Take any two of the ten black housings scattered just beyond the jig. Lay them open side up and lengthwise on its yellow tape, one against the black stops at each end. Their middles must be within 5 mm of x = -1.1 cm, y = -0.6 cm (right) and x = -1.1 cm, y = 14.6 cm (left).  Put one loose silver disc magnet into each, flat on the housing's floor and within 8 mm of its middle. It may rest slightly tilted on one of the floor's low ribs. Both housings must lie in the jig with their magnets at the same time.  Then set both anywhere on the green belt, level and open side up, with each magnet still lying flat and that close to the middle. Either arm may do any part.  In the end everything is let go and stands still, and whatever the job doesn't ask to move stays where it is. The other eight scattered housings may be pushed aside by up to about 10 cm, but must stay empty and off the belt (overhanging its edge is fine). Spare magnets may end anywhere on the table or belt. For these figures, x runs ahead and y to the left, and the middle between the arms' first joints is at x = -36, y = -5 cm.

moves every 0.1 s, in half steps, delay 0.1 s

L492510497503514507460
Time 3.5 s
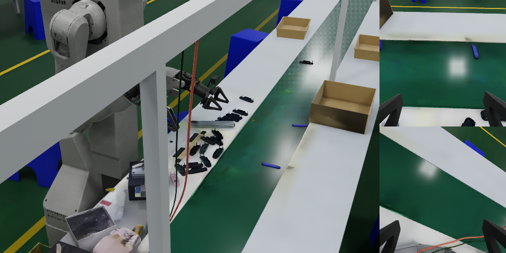C529 R490715622572562467492460409090e384743700 L541749736584539462459498409089e395735797

R499494498 L482524500508526512460
R499494498 L479530499510532513463
R499496498 L481532507513532514483
R499496498 L478534504514532516500
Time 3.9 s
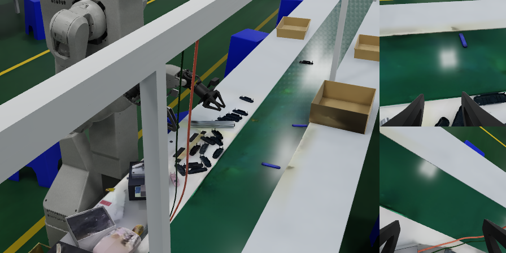C529 R490715622572562467492460409090e384743700 L538752733573547450444498417040e399735805

R499496498 L478536504514532516500
L476540500517528518500
L475544498522524518500
L473542490525520519500
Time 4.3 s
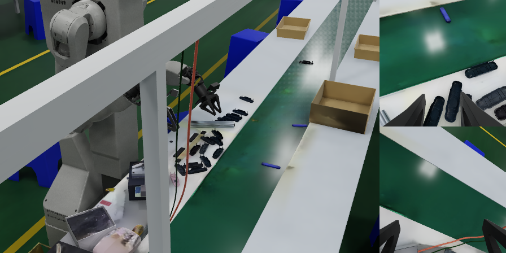C529 R490715622572562467492460409090e384743700 L532761734553563443427499431038e410732819

L472544491525514521500
L472546493526504523500
L472546497525496521500
L488526493514496511500
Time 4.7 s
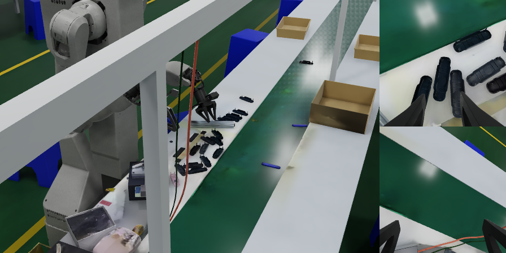C529 R490715622572562467492460409090e384743700 L526769732541579454425500434038e420731826

L492516502511500508500e607454598
L494526511520496510500e644440605
L489532510523494516500e668432596
L482536504524494518500e663438574
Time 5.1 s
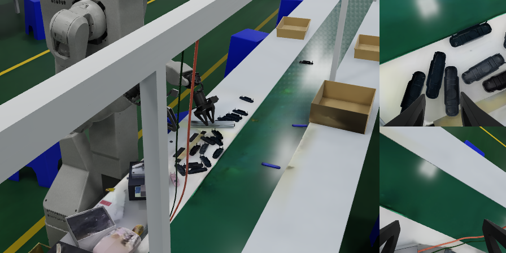C529 R490715622572562467492460409090e384743700 L524772729538582458426499433038e434726836

L487530510520496515500e634446556
L500528518517496508500e606452543
L508522518510498502500e574460532
L512514512
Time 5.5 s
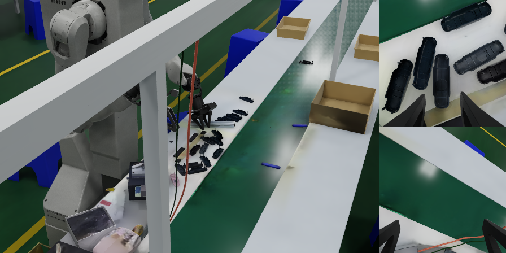C529 R490715622572562467492460409090e384743700 L520777730532589466426501432038e450719843

L509510505
L500514500e532482512
L495516498e543474515
L503510505
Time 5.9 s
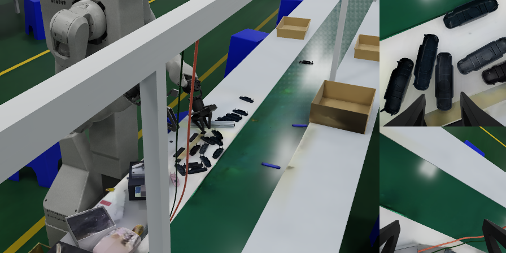C529 R490715622572562467492460409090e384743700 L518780730531588465426499432038e455716845

L522502510
L512502503e522488505
L502504499e520490504
hold
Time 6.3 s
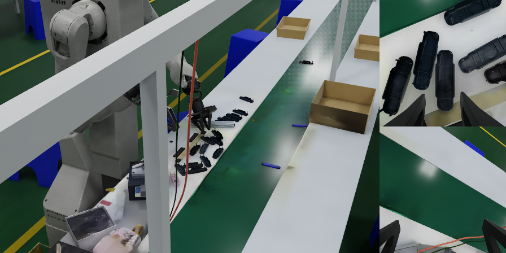C529 R490715622572562467492460409090e384743700 L518781730531588465426500432038e460713847

L511498504
L509498500
L507498501
L504500500
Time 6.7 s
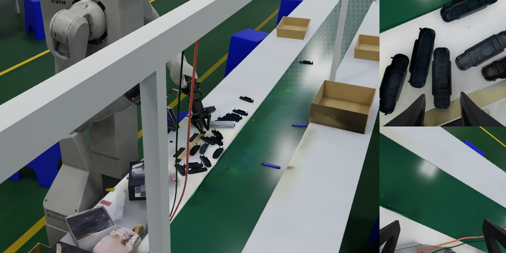C529 R490715622572562467492460409090e384743700 L519781731532588466426500432038e461712848

hold
hold
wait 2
L501516497
L501532493
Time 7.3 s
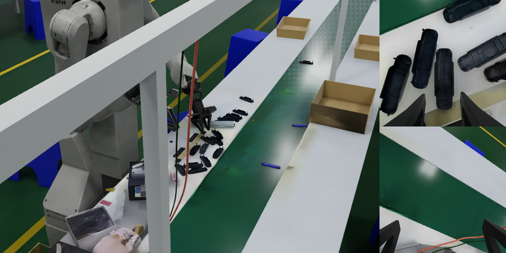C529 R490715622572562467492460409090e384743700 L520781731533588466427501432038e461713847

L502534495
L493528490e524494495
L495520494e531488501
L504512498
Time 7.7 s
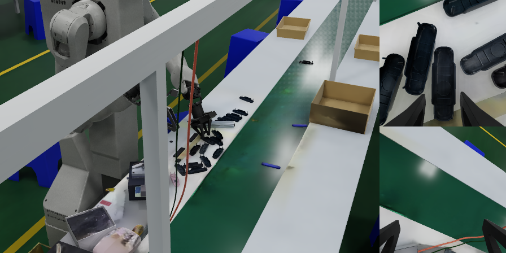C529 R490715622572562467492460409090e384743700 L519788730532588466427500432038e462714846

L514504502
L504510500
L499506498500500500483e515494500
L499504498500500500483e516492501
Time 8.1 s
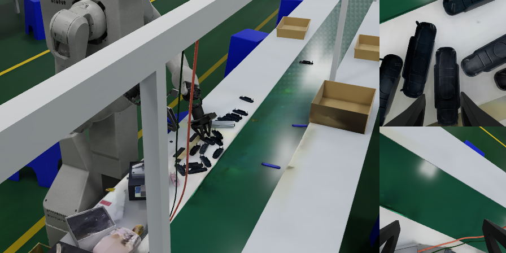C529 R490715622572562467492460409090e384743700 L520789730533588466427501432035e465713846

L500498500501500502490
L504498503500500500495
L500500500500500500495
L500500500500500500495
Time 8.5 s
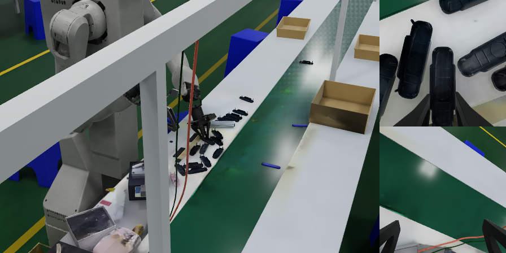C529 R490715622572562467492460409090e384743700 L519790729532588466427500432027e467712846

L502480499500500500505
L504460498
L502454504500514500500
L496460506500528500500
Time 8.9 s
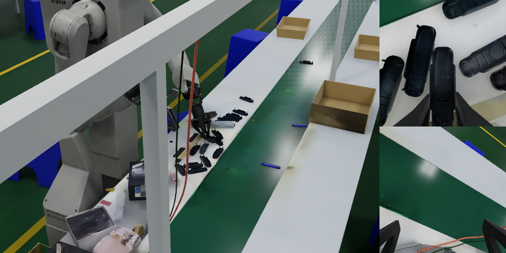C529 R490715622572562467492460409090e384743700 L520784729531588464426499433027e469709848

L499476516502536499500e562430533
L505486520503538496500e564430528
L508488516501540497500
L517486517500536496500
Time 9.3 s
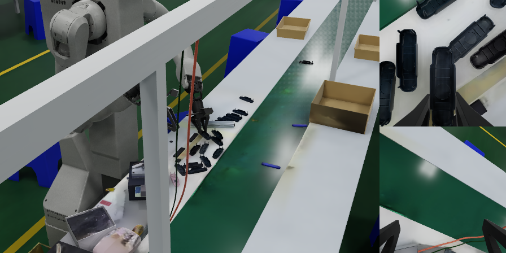C529 R490715622572562467492460409090e384743700 L516782731519589458410498457027e478699852

L513490514500534496500
L505494511501536497500
L499498512502538499500
L505496511499538498500
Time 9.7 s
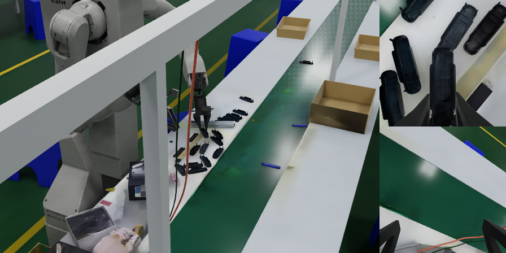C529 R490715622572562467492460409090e384743700 L516781733509589455403499478027e483692854

L510494511498536496500
L508496512500536496500
L503500512501536497500
L502500508500536500500
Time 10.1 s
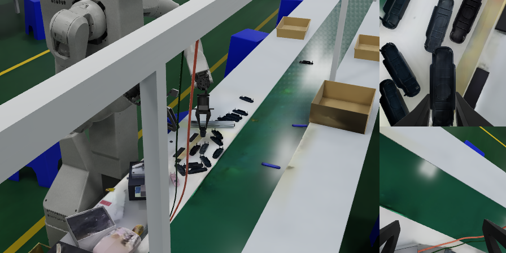C529 R490715622572562467492460409090e384743700 L515780735496588454400500508027e488687854

L504500509499536498500
L504500509499536498500
L501506511499536498500
L500514509499536498500
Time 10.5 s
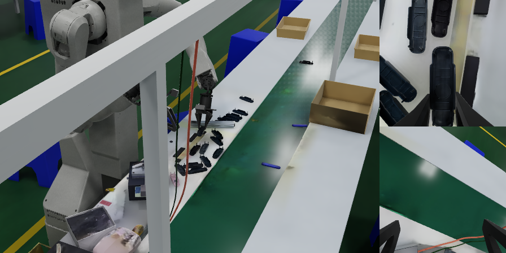C529 R490715622572562467492460409090e384743700 L515781737486588455405500530027e491685853

L499518503500522500500
L498518496500506500500
L492514493
L488516497
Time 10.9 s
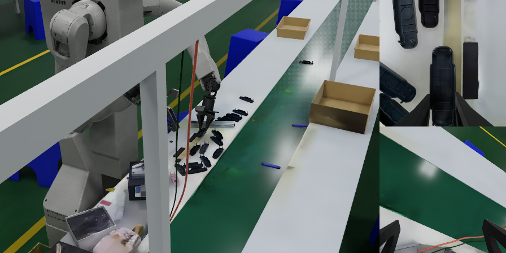C529 R490715622572562467492460409090e384743700 L516784738481589458409501541027e492686852

L488516499
L490514498
L489516501
L489516501
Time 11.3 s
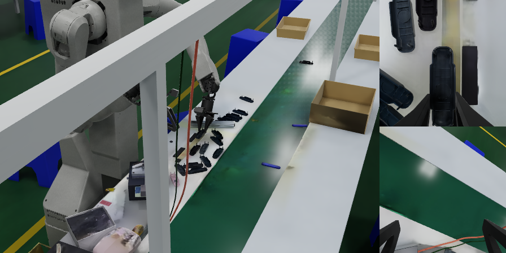C529 R490715622572562467492460409090e384743700 L515785738481589458409501542027e492687851

L491512500
L491508500
L493504499
L493504499
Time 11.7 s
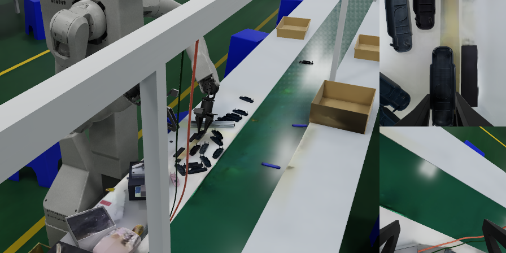C529 R490715622572562467492460409090e384743700 L514787738481589458409501542027e492687851

L494504501
L496502500
L497502499
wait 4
L492502497
L484504494
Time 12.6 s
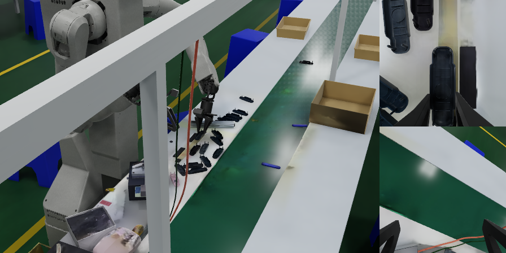C529 R490715622572562467492460409090e384743700 L514787738481588457409501542027e492688851

L485506496
L490506498
L499504498
L501506497
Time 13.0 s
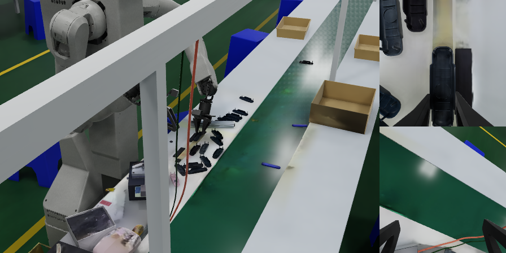C529 R490715622572562467492460409090e384743700 L512788738481588458409500542027e491688851

L500506496
L499506498
L500504500500500500514
L500502500500500500511
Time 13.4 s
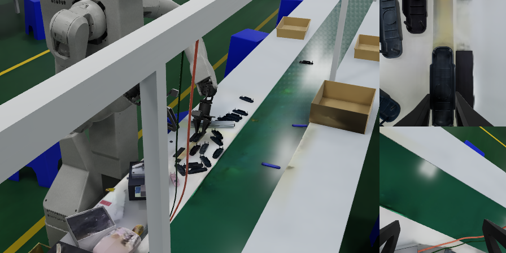C529 R490715622572562467492460409090e384743700 L512789737481588457409500542030e491689850

L500500500500500500508
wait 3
L501480497
L504460498
L517446479500500500506
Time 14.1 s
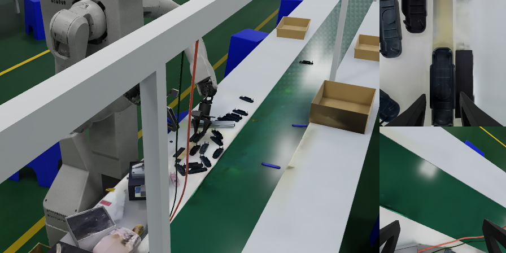C529 R490715622572562467492460409090e384743700 L511789737480588458409500542037e492689850

L529442462502500499506
L548458438
L546476423
L534490422
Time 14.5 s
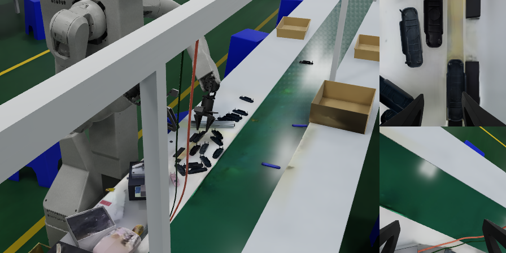C529 R490715622572562467492460409090e384743700 L517780728481589458409500542042e495690846

L535496428
L540494429
L540494430e519542441
L539494427e518540439
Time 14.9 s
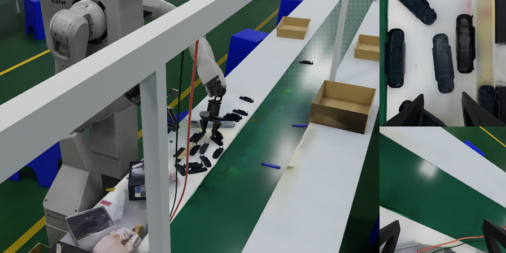C529 R490715622572562467492460409090e384743700 L522780717480589459409500542042e499697837

L536496426
L531498430
L532492436
L530490446
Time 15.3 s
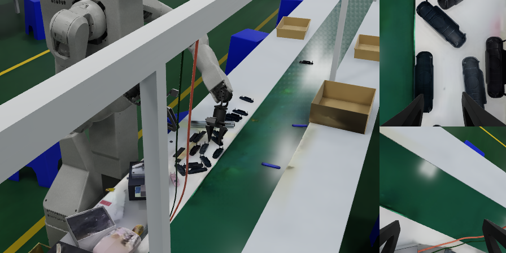C529 R490715622572562467492460409090e384743700 L528781704480589458409500542042e502703826

L525494460
L519498469
L511498482
L503504492
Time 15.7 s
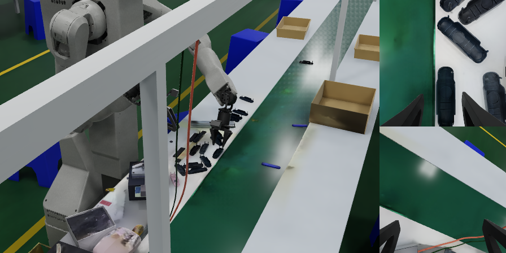C529 R490715622572562467492460409090e384743700 L532780697481589458409501542042e505706819

L497510499
L499514503
L498512501
L496514500
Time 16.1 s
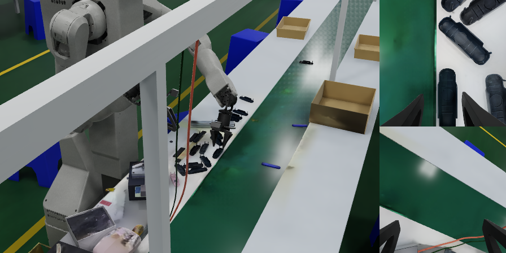C529 R490715622572562467492460409090e384743700 L533782697481589458409500542042e505706818

L496512500
L496512500
L496510502
L498506501
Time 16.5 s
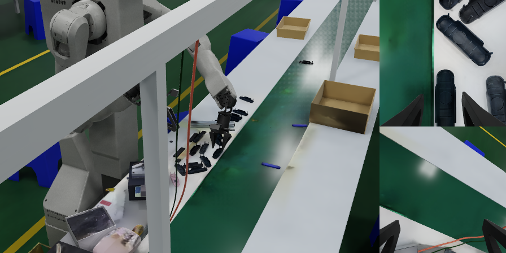C529 R490715622572562467492460409090e384743700 L532784697481589458409500542042e505707817

hold
hold
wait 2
L499510498
L495522498
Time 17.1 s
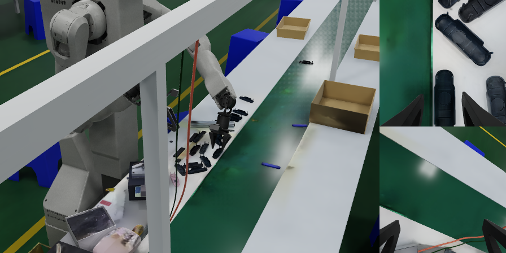C529 R490715622572562467492460409090e384743700 L532785697481589458409500542042e504708817

L493526499
L490524498
L495518498
L501512497
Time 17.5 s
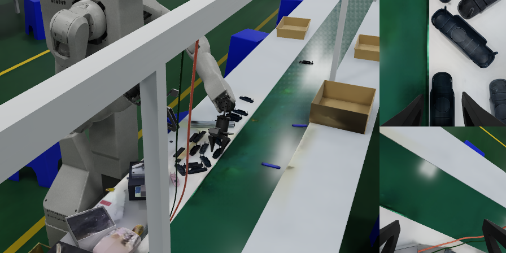C529 R490715622572562467492460409090e384743700 L531789696481589458409500542042e504709816

L500506500498500501479
L498502501498500501479
L498500501500500500487
L498500501500500500495
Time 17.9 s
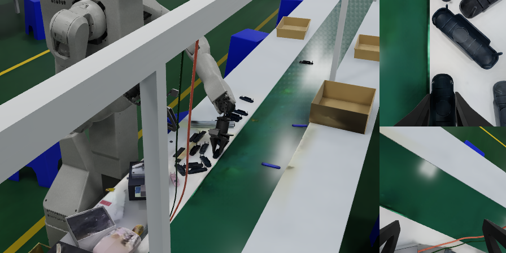C529 R490715622572562467492460409090e384743700 L531790696481588458409501542027e503709816

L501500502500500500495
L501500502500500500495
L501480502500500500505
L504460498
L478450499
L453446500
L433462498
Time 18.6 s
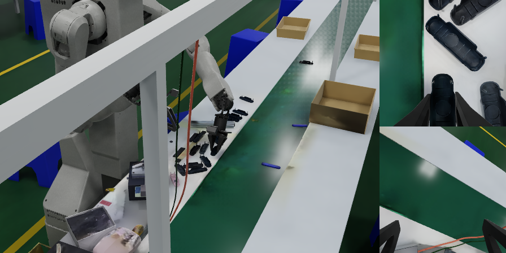C529 R490715622572562467492460409090e384743700 L526783696481589458410501543027e503709818

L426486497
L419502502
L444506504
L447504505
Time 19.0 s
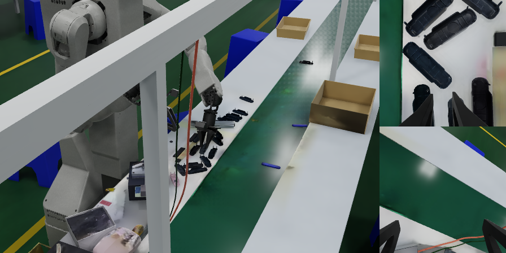C529 R490715622572562467492460409090e384743700 L514781695481588457409501543021e501709821

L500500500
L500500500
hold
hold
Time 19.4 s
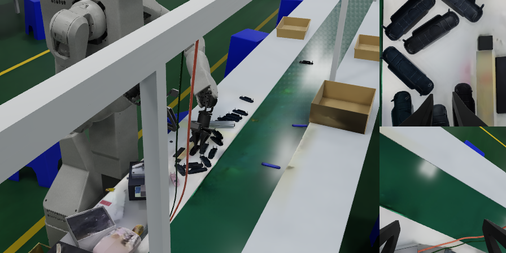C529 R490715622572562467492460409090e384743700 L510782695480588458410500543021e499710822

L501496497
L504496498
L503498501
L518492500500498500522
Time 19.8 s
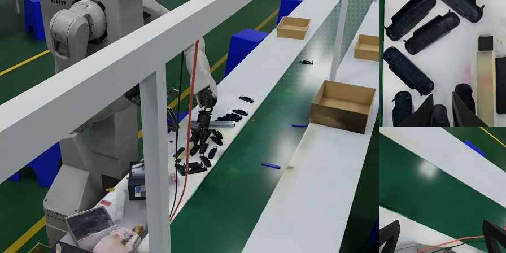C529 R490715622572562467492460409090e384743700 L509782695480588458410500543021e499710822

L532488498500494500522
L557490500500488500514
L569494501500486500500
L556498502500490500500
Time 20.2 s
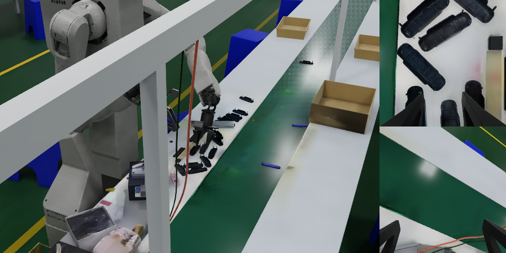C529 R490715622572562467492460409090e384743700 L518780695483588456407500537042e500709822

L542498500500492500500
L535500499500492500500
L532500498500492500500
L524498495
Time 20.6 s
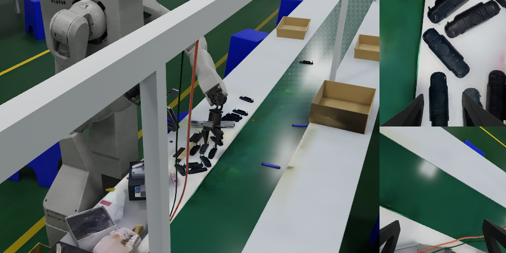C529 R490715622572562467492460409090e384743700 L524780696485589456406500533042e501709821

L510504498
L498510496
L494514496
L495514498
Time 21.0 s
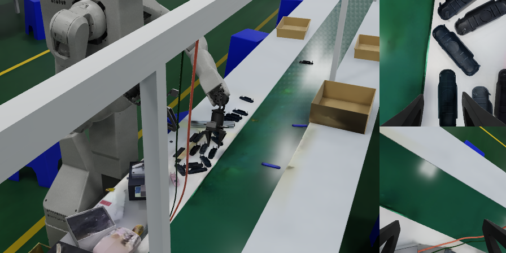C529 R490715622572562467492460409090e384743700 L527781696487589456405501531042e501709820

L493516499
L493516499
L493514499
L493514499
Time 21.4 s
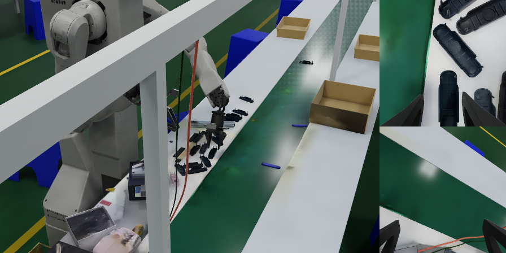C529 R490715622572562467492460409090e384743700 L527783696487588455405501531042e500710820

L493510499
L494508501
L496504500
L496504500
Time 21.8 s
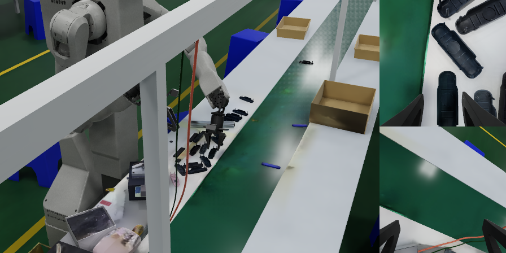C529 R490715622572562467492460409090e384743700 L526784696486588455405501531042e500710820

L496504500
L495504498
L496504500
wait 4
L498510501
L496522502
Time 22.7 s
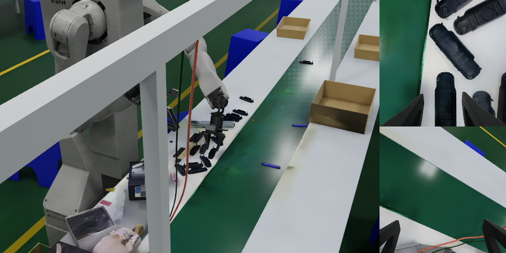C529 R490715622572562467492460409090e384743700 L526784695486588455405501531042e500711820

L494526501
L493524499
L496516497
L501510497
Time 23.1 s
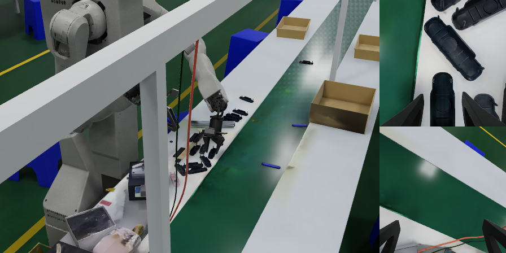C529 R490715622572562467492460409090e384743700 L525789696486588455405501531042e499712819

L501504497500500500479
L500502500500500500479
L497500499500500500487
L497500499500500500494
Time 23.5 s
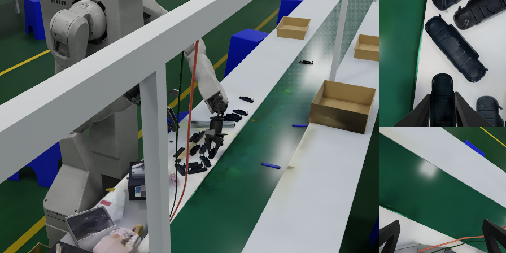C529 R490715622572562467492460409090e384743700 L525790695486588455405501531027e499712819

L498500501500500500494
L500502500500500500494
L502482499500500500504
L501460497
L484448499500502500500
L462446500500504500500
L445464501500506500500
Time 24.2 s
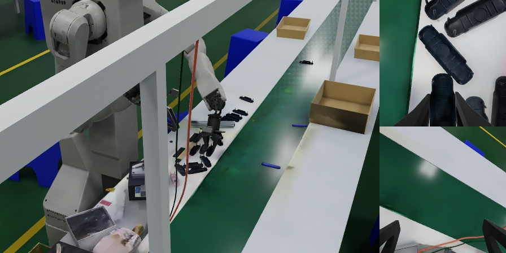C529 R490715622572562467492460409090e384743700 L522785695486589456405501532027e499711820

L433482503500508500500
L437494503500508500500
L428504507501508502500
L429502504501508502500
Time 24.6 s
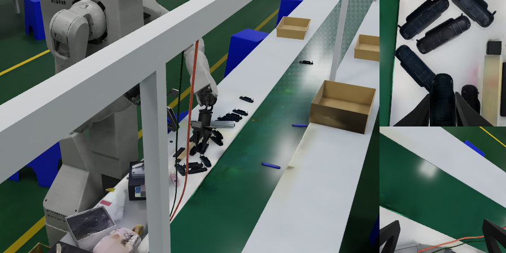C529 R490715622572562467492460409090e384743700 L508781694483588456407501537027e497711823

L435500504500506500500
L445504501500506500500
L457512502
L468512502500504500500
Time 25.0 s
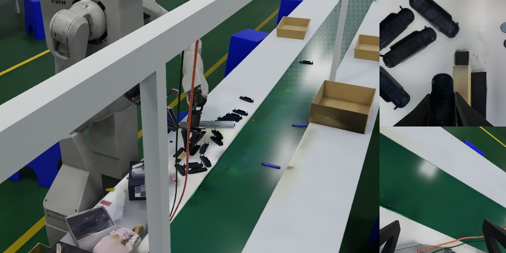C529 R490715622572562467492460409090e384743700 L497781695481588457409501541027e495712824

L479508503
L488510499
L495514498
L495514498
